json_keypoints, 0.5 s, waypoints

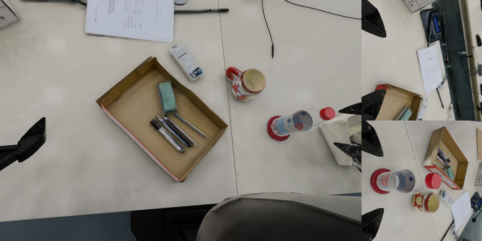R 240 -321 160, 26 72 -64, 94 -34 0, 92. L 271 454 226, 77 -29 -56, -36 -93 -1, 92. Camera 152 202 706, 19 -15 -97, -3 -99 15
{"right": {"points": [208.6, -407.8, 236.8, 186.9, -302.4, 159.5, 292.7, -340.2, 159.8]}, "left": {"points": [178.5, 488.8, 293.8, 251.1, 401.2, 225.9, 291.4, 506.2, 226.7]}}

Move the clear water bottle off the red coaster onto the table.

{"right": {"points": [231.6, -338.8, 213.3, 209.7, -233.3, 136.1, 315.5, -271.2, 136.3]}}
